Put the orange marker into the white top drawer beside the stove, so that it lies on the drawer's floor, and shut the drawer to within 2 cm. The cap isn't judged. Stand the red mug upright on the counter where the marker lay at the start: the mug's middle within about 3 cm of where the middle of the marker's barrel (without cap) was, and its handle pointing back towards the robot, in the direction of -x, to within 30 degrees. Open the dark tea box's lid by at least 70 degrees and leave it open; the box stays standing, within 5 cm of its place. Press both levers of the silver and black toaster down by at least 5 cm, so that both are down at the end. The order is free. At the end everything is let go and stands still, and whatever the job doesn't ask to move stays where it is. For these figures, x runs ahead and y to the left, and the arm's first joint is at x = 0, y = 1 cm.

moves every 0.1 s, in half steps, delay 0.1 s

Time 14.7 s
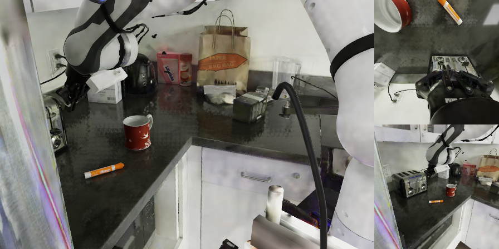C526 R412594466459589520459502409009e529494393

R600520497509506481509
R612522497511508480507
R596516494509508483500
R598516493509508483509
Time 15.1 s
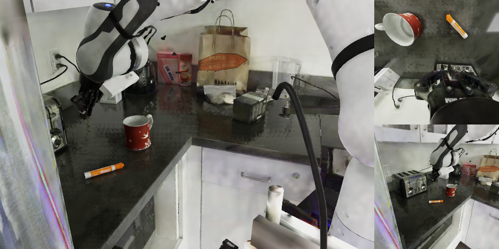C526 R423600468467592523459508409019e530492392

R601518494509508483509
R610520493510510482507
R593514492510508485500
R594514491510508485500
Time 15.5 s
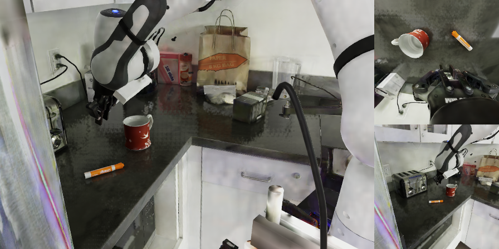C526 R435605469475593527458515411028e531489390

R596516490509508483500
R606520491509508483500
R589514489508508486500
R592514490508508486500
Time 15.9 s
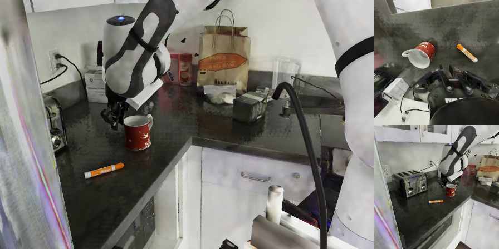C526 R447609470484594531457521412028e531487387

R594516491508508486500
R603520490510508485500
R586514489507508489500
R587514486507508489500
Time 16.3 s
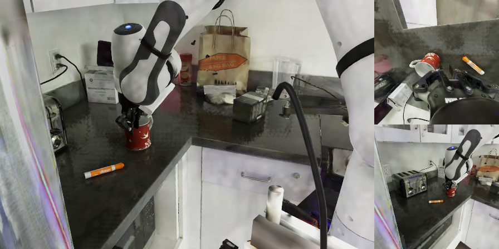C526 R458614471493594534457528414028e531486386

R590516487508506486500
R600518488510506485500
R582512486507506489500
R584514485507506489500
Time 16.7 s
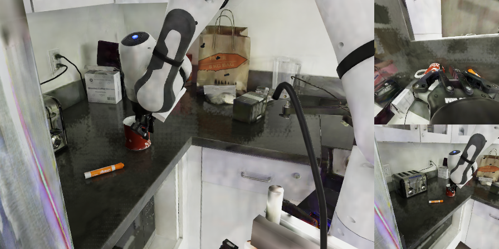C526 R470619472501593537458534416028e531486384

R588516488506508487500
R598522489508508486500
R581518487507506489500
R581522487507506489500
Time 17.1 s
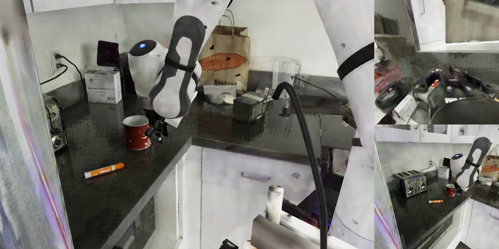C526 R482622473510591540459540418028e530485383

R582528489507506489500
R591534493508506486500
R575530493506506490500
R575532493507506489500
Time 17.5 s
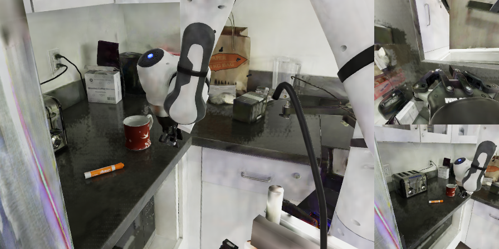C526 R494626473518589542460546421028e528486382

R578534494507506489500
R586540496508506486500
R570534493507504489500
R571538495507506489500
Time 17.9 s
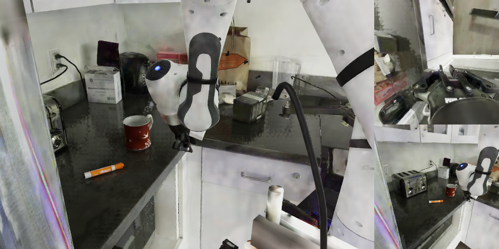C526 R505631474526586544462551423028e525489381

R576540495507506489500
R583546495508506486500
R570538493507504489500
R571542495507504489500
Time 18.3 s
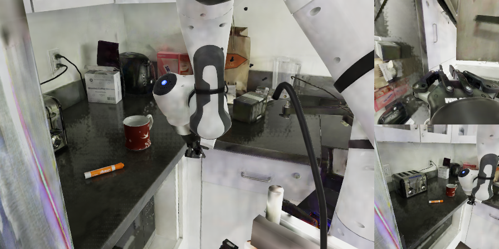C526 R516636475533582546464556426028e520493381

R574544496508504486500
R581550496508506486500
R567542495507506489500
R568546497507504489500
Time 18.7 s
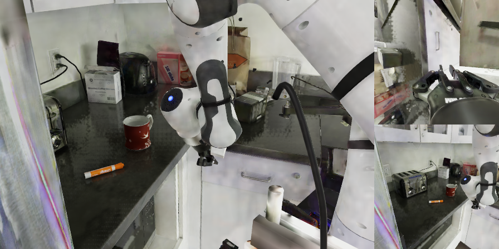C526 R526643475541578548467561428028e515500381

R570546501509504488500
R575550505510504485500
R561544506509504488500
R553542508507502489500
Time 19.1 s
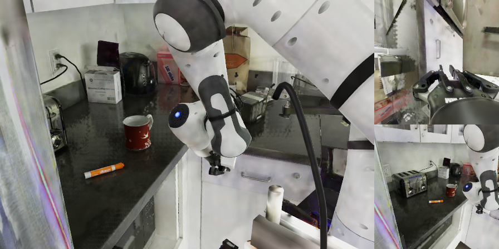C526 R537649475548573548470565431028e510508381

R546536508507502491500
R544530507508502493500
R538526505506502494500
R533520504506500494500
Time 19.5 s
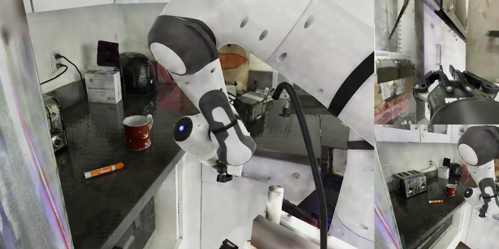C526 R544655475553569549473569432028e506516382

R526516501
R523514500
R521512499503502498500
R522512498
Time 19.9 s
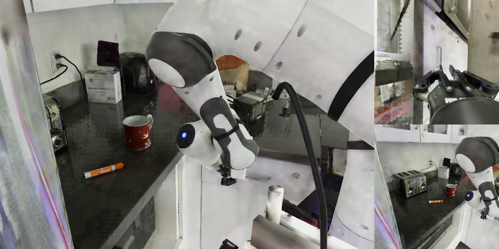C526 R547657476555567550475570433028e505521382

R522512498503502498500
R521510499
R518506499
R512504497
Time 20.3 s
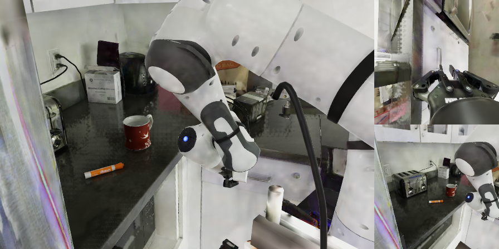C526 R549659476556566550476571434028e504523382

R510502497
R508500498
R509500495
R507500496
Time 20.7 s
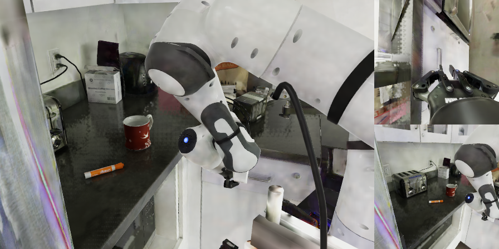C526 R549659477556565551476572434028e504524382

R507500496
R505500497
R504500495
R504500495
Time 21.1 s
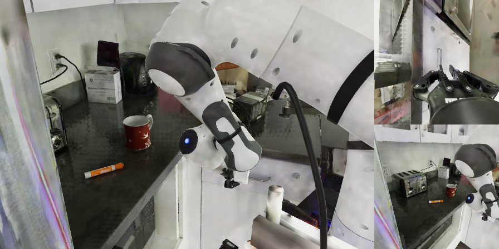C526 R550659477556565551476572435028e504524382

R502500496
R500500496
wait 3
R512518516
R524536537
R534554554
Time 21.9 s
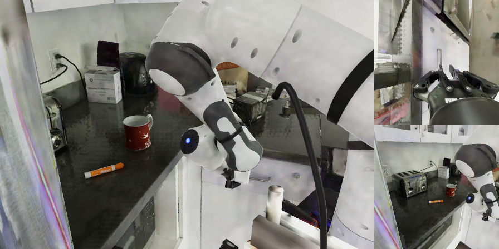C526 R551659476556565551475572435028e504524383

R538568568500496500500
R532568562
R524562553501494497500
R516552544501494497500
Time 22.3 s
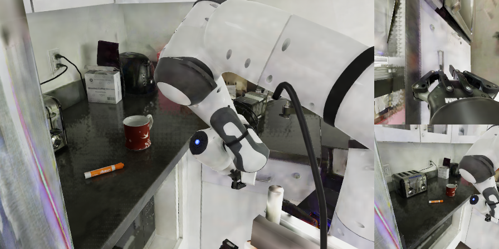C526 R558666483556566549474571435028e507532390

R512546540503494498500
R504534530
R500524523
R495516519502496499472
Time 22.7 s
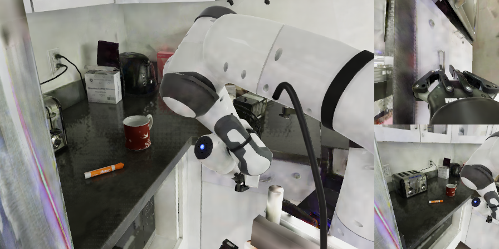C526 R561671486556566550475571434028e508538393

R493512516502498499472
R494508510502498499475
R498508504500500500485
R497512499500500500491
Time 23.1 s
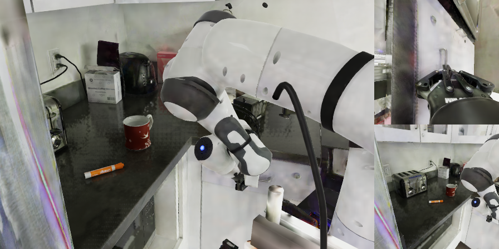C526 R560671489556565552476572435009e508540393

R497512499500500500491
R497512499500500500491
R497512499
R497510499
R497512499
R497512499
R488506479
R479502461
R469500432
R459500406
R460500408
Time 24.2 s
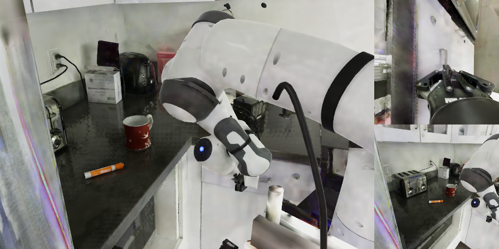C526 R560671487556565552476572435009e507540391

R455500396
R454500390
R458500402
R456500394495500503491
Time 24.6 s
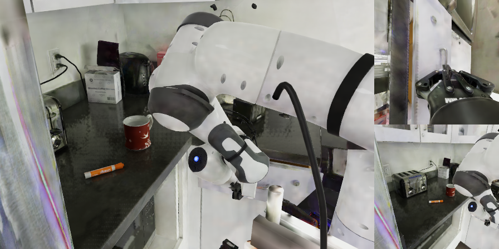C526 R556671476556563553477574436009e502540382

R452500387493502504491
R457500395493502504491
R453500389493502504491
R450500381493502504491
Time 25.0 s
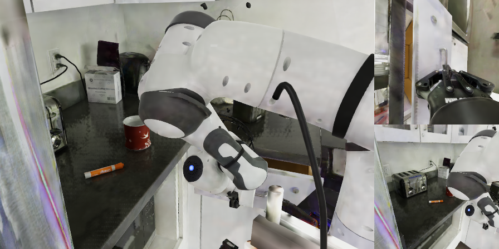C526 R552671466556563554478574437009e498538374

R455500392494502501491
R452500387494502501491
R453500389494502501491
R456500394494502501491
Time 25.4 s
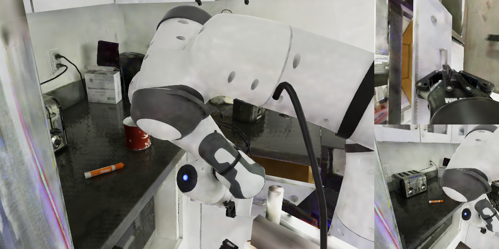C526 R548671455556563554478574437009e496535366

R463500413493502504491
R466500423493502504491
R468500430494502501491
R470500434494502501491
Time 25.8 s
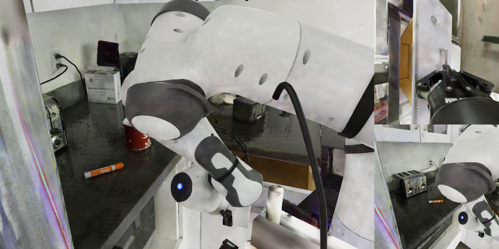C526 R545671447555563554478574436009e495532361

R471500436494502501491
R472500440494502501491
R473500442495502503491
R474500444495502503491
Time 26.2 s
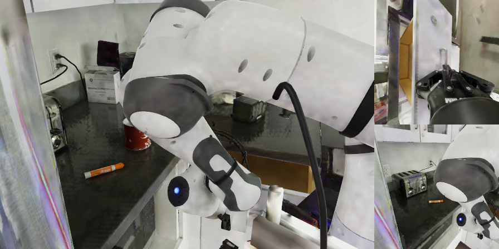C526 R543671443556563554478574436009e495531359

R474500444495502503491
R474500444495502503491
R475500450494502501491
R478500455494502501491
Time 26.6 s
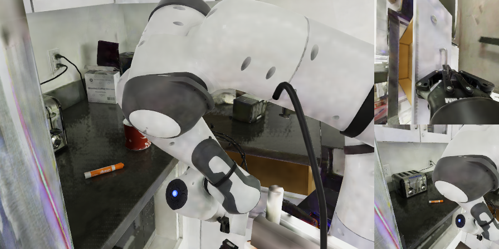C526 R542671440556563554478574436009e495530357

R479500461494502501491
R480500463495502503491
R481500465495502503491
R481500465495502503491
R481500465495502503491
R481500465495502503491
R481500465495502503525
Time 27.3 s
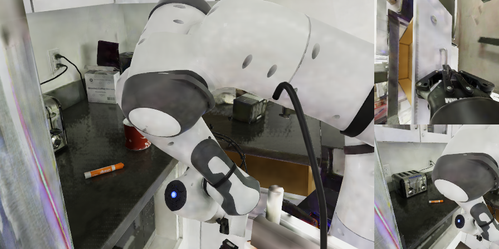C526 R542671439556563554478574436009e495529357

R481500465495502503525
R481500465495502503525
R488494472496504500515
R495490480497502499506
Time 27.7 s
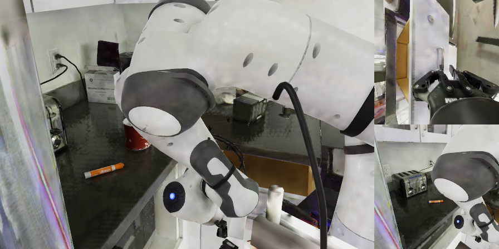C526 R540673437555565553476573435031e495529356

R502488487
R506490490
R510490497
R514492504
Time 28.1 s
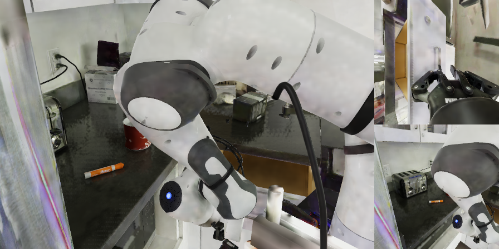C526 R538672434554566551475571434034e496527356

R510494506
R507498508
R502500508
R481472491
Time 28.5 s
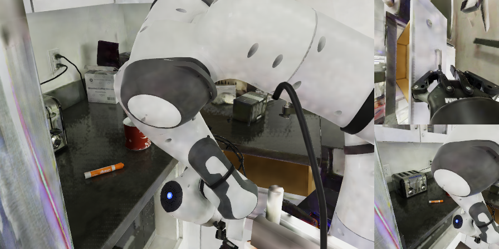C526 R540671434556565551476572434034e496525356

R463442473
R437416468495494503500
R419400462490490506500
R402394476479480508500
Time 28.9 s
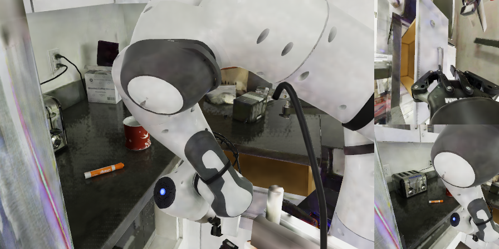C526 R534665432555565553478572434034e498518354

R395392495471474510500
R389394509468468512506
R388398519466466513507
R384404524464462514507
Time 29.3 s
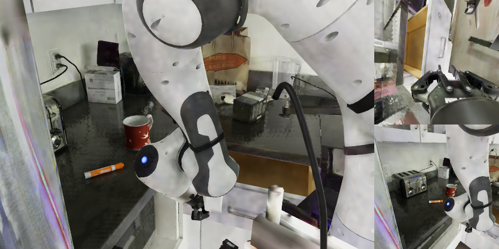C526 R517651431545574550485562423038e507499356

R380408524463462512500
R387424520468464512500
R392434522472470512500
R398446521476472510500
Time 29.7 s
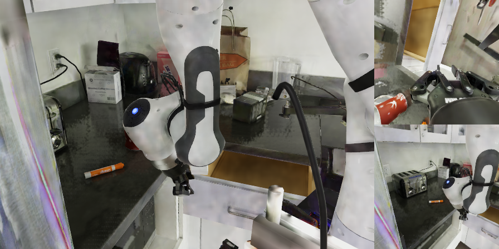C526 R501638434532585543497546411042e520485364

R428468515485480506500
R426474516485480506500
R420476515484480505500
R408472517481478507500
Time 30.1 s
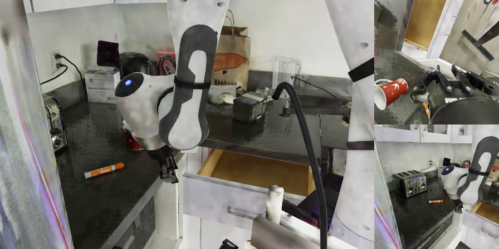C526 R490632436524590537507536407042e527480369

R426476520487484505500
R423476522485482506500
R418478523483480507500
R407478523482478508500
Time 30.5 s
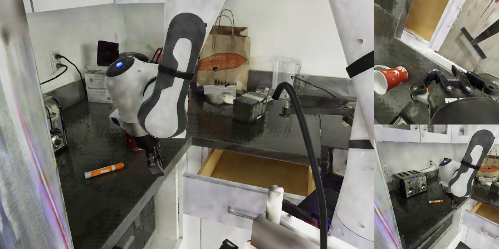C526 R481628437519593531514529405042e530480371

R426484520487484505500
R423490522487482505500
R413496521483480507500
R400500524479478508500
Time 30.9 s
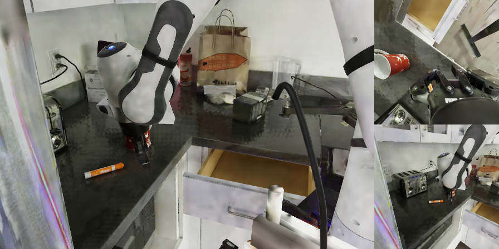C526 R469622439512596524524520405042e531480375

R390510530479478508500
R386520535479478508500
R388528534479478508500
R408534529483484507500
